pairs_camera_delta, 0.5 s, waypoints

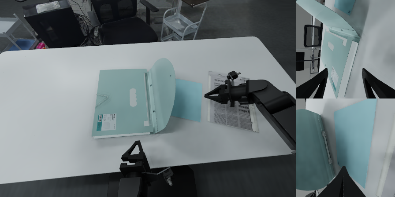R 251 -12 557, -74 7 67, 59 54 60, 0. L -27 172 440, 7 -52 85, 24 84 49, 60. Base. Camera 547, 0 -50 -86

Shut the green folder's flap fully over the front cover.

R: position x=-124 y=+6 z=-51 rotation rx=+0.9 ry=+2.5 rz=+2.4 | L: position x=-43 y=-4 z=-35 rotation rx=-0.4 ry=+6.4 rz=-4.6 grip=+1 | base forward=+0 left=+0 turn_left=+0.0
